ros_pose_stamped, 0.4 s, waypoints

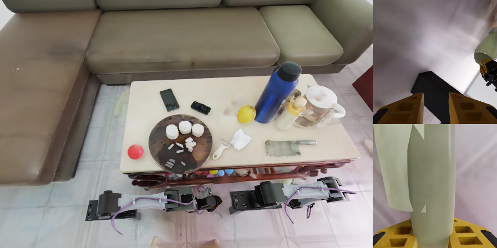R 58 -640 64, 30 -23 -92, -67 -74 -4, 16. L 48 -219 72, 12 -79 -61, 43 -51 74, 19. Camera -107 -3 1290, 53 -3 -85, -6 -100 0
right_pose: {position: {x: 0.0578, y: -0.6398, z: 0.0638}, orientation: {x: 0.915, y: -0.354, z: 0.187, w: 0.052}}
right_gripper: {position: 0.0162}
left_pose: {position: {x: 0.0475, y: -0.2190, z: 0.0725}, orientation: {x: 0.868, y: 0.225, z: -0.047, w: 0.440}}
left_gripper: {position: 0.0189}

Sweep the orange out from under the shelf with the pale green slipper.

right_pose: {position: {x: 0.0560, y: -0.6258, z: 0.0652}, orientation: {x: 0.905, y: -0.375, z: 0.192, w: 0.065}}
right_gripper: {position: 0.0005}
left_pose: {position: {x: 0.0465, y: -0.2179, z: 0.0714}, orientation: {x: 0.868, y: 0.227, z: -0.045, w: 0.439}}
left_gripper: {position: 0.0184}
